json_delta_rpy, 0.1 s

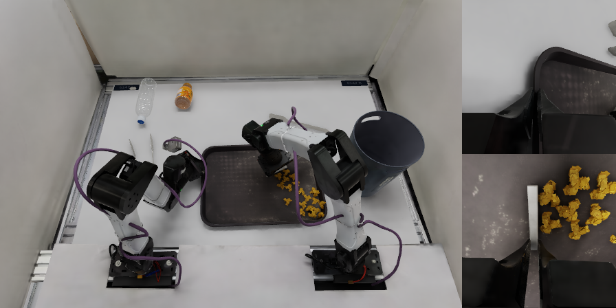R 302 -99 20, 12 -32 -94, -91 -41 2, 8. L 344 143 21, 86 -30 -41, 2 -79 62, 7. Camera -179 21 945, 52 2 -86, 0 -100 -2

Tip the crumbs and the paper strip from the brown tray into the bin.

{"right": {"position": {"x": -11.6, "y": -2.1, "z": 0.1}, "rotation": {"roll": 0.2, "pitch": -0.3, "yaw": 1.3}, "grip": 0.00}, "left": {"grip": 0.00}}
